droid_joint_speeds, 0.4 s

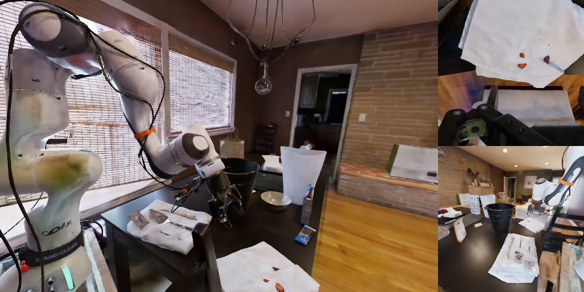R joints 67 8 -100 -147 -57 162 98, 420 -304 193, 13 -53 -84, 97 23 1, 88. Camera 8 -625 549, 69 69 -20, 71 -70 3

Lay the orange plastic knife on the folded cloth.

[0.00, 0.01, 0.00, 0.00, 0.00, 0.01, -0.01, 0.00]
